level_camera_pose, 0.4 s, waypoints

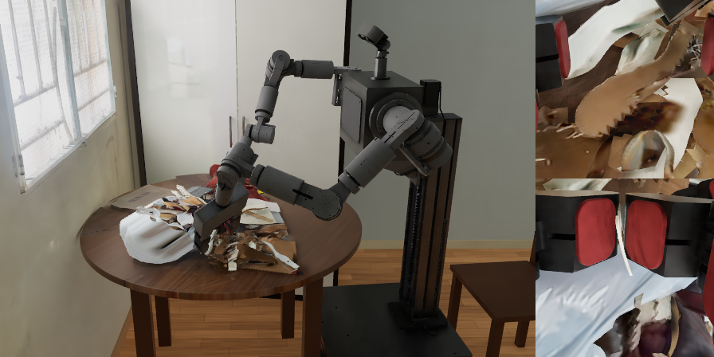R -185 813 1702, -25 57 -78, -12 -82 -56, 2. L -179 825 1672, -16 74 66, 78 -31 54, 106. Camera 880, 0 34 94, 100 0 0
R454703676475557422488418444002 L455706668484574566578469554106

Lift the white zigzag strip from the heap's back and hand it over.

R453702675474557422488418444002 L457702666486574565579468553106
